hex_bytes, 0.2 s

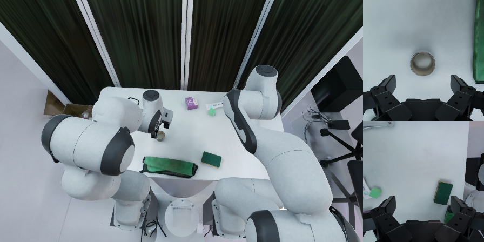R 287 829 458, 1 100 -2, -7 -2 -100, 85. L -115 1028 508, 0 100 1, -20 1 -98, 85. Camera 1141, 1 88 48, 100 -2 0

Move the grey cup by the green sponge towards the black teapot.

8008008008008008000018197FB8457FC80981E005
